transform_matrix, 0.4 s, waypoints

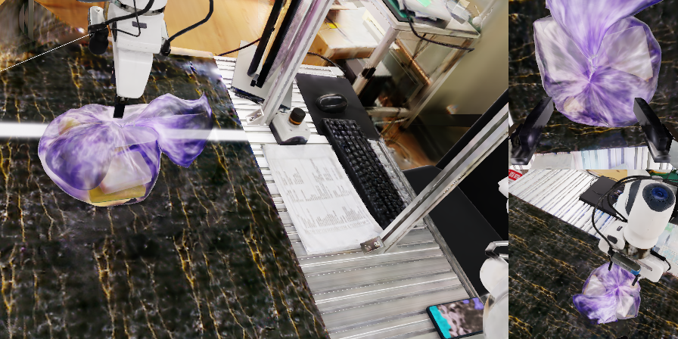R 484 150 188, -1 1 -100, -7 -100 -1, 82. Camera 327 -497 763, 44 57 -69, 90 -29 34
matrix: 0.997 -0.073 -0.006 0.484 -0.073 -0.997 0.006 0.150 -0.007 -0.006 -1.000 0.188; gripper: 0.082

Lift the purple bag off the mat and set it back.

matrix: 0.996 -0.089 -0.007 0.483 -0.089 -0.996 0.000 0.156 -0.007 0.001 -1.000 0.113
